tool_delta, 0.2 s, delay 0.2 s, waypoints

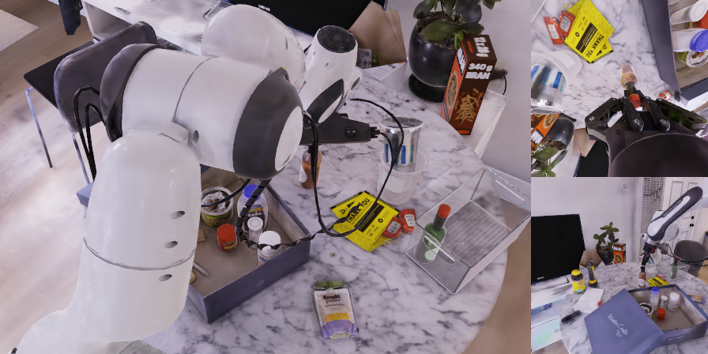R 107 850 831, -3 97 25, -100 -2 -5, 26. Camera 1039, 0 76 65, 100 0 0

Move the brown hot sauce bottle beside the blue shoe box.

R445588511501501500474
